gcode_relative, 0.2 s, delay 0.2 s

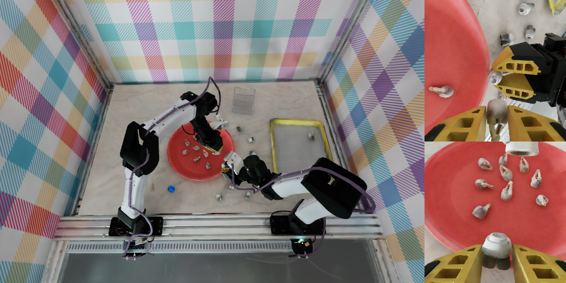R 225 -44 62, 53 68 -51, 82 -57 8, 23. L 267 -5 134, -36 -44 -82, -53 -62 57, 17. Camera -168 -3 946, 50 2 -86, -1 -100 -2

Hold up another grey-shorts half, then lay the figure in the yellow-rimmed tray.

T1 G91 G1 X0.8 Y0.1 Z0.7 A0.2 B0.0 C0.0 S0.0
T2 G91 G1 X0.0 Y0.0 Z0.0 A-0.2 B0.0 C0.0 S0.0
